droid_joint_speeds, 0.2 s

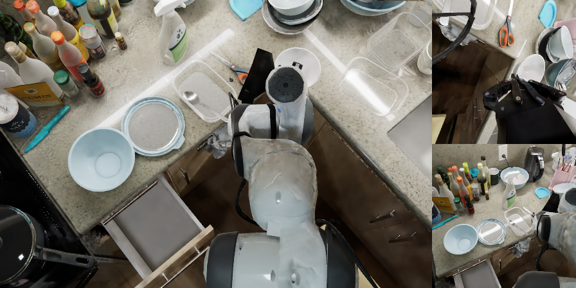R joints -21 20 -23 -122 -2 164 114, 474 -480 145, 19 -38 -91, 43 -80 42, 4. Camera 221 -22 1258, 22 -17 -96, -62 -78 0

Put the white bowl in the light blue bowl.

[0.03, -0.25, 0.12, -0.26, -0.20, 0.05, 0.00, 1.00]
